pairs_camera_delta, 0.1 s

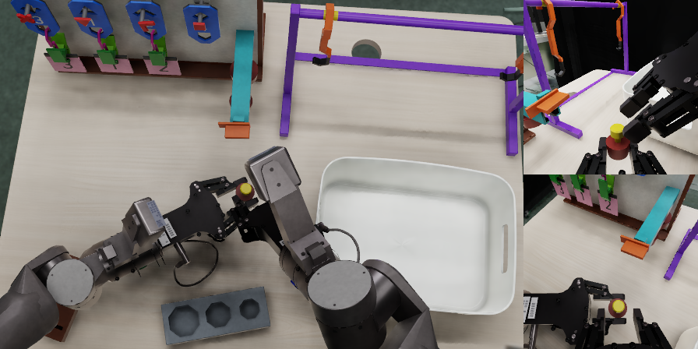R -12 31 874, -40 -41 82, 88 -43 22, 34. L -25 28 918, 88 -43 20, 47 86 -21, 26. Camera 975, 0 -28 -96

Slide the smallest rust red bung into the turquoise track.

R: position x=+17 y=+4 z=-14 rotation rx=-0.2 ry=-0.1 rz=+0.1 grip=+1 | L: position x=-2 y=-7 z=+1 rotation rx=-0.2 ry=+1.1 rz=+0.2 grip=-11
